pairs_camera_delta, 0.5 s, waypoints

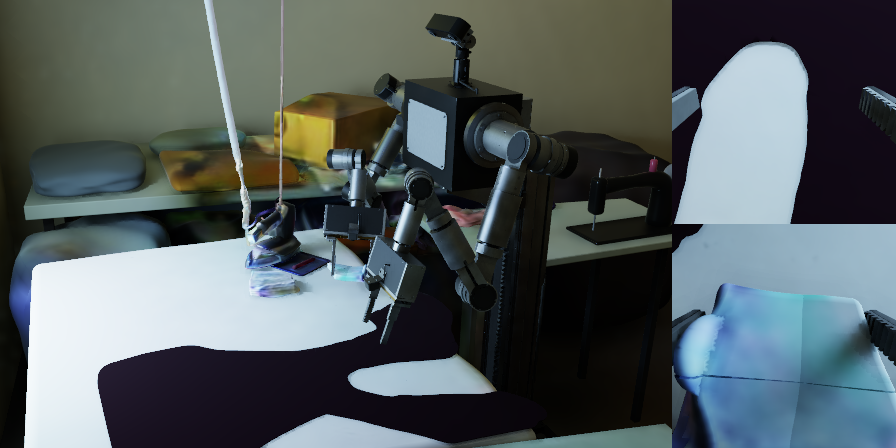R 38 127 1952, -9 98 -17, -99 -8 8, 86. L 83 214 1557, -28 93 24, -32 -33 89, 92. Camera 850, 0 -94 -34

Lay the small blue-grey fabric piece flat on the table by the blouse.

R: position x=-1 y=+29 z=+11 rotation rx=+0.0 ry=-0.2 rz=+0.2 grip=-4 | L: position x=+0 y=+0 z=+0 rotation rx=-0.1 ry=+0.0 rz=+0.0
